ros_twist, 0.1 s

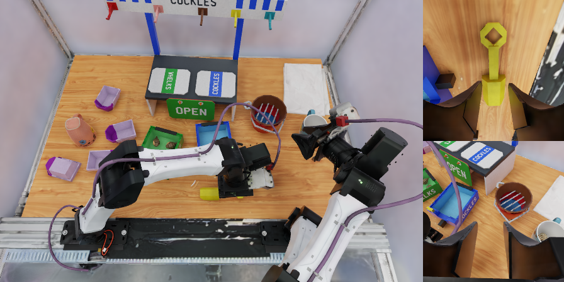R 222 -288 261, 82 53 -21, 54 -84 0, 36. L 126 -98 54, -4 -18 -98, -100 -3 5, 39. Camera -112 -39 855, 46 -1 -89, 0 -100 2

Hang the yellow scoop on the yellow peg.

right_twist: {linear: {x: 0.000, y: 0.000, z: 0.000}, angular: {x: 0.00, y: 0.00, z: 0.00}}
right_gripper: {position: 0.036}
left_twist: {linear: {x: 0.000, y: -0.001, z: -0.096}, angular: {x: 0.02, y: -0.08, z: 0.01}}
left_gripper: {position: 0.040}
